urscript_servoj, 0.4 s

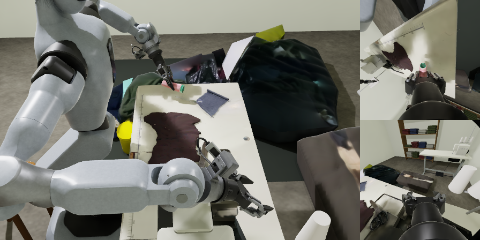R joints -108 8 76 97 72 -35 -27, 537 -457 213, 74 29 -60, 36 -93 -1, 90. L joints 147 -21 -83 -119 96 -25 -23, 324 285 56, 46 -58 -67, 33 81 -48, 33. Camera 305 -954 894, 3 77 -64, 100 -4 0
servoj([-1.8838, 0.1340, 1.3301, 1.7014, 1.2508, -0.6038, -0.4701]) # right
rq_move(0) # right
servoj([2.5615, -0.3609, -1.4467, -2.0768, 1.6773, -0.4323, -0.4065]) # left
rq_move(161) # left

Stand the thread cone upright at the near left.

servoj([2.6206, -0.4373, -1.5807, -2.1496, 0.9121, -0.6388, 0.0494]) # left
rq_move(255) # left
